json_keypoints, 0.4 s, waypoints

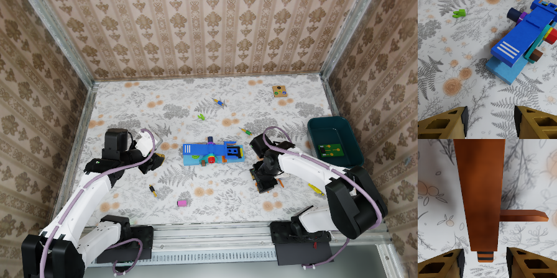R 174 -176 43, -3 18 -98, -95 -30 -2, 36. L 261 180 151, 50 -55 -67, -74 -67 0, 39. Camera -138 -9 939, 49 1 -87, -3 -100 -2
{"right": {"points": [178.0, -197.0, 161.1, 200.6, -167.4, 43.6, 147.2, -184.5, 42.4]}, "left": {"points": [201.0, 246.4, 231.7, 238.9, 160.4, 151.4, 282.8, 200.0, 151.6]}}

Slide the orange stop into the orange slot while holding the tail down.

{"right": {"points": [179.3, -195.2, 159.5, 201.1, -166.7, 41.5, 147.2, -183.6, 41.0]}, "left": {"points": [200.8, 246.4, 231.6, 238.7, 160.6, 151.2, 282.4, 199.9, 151.3]}}
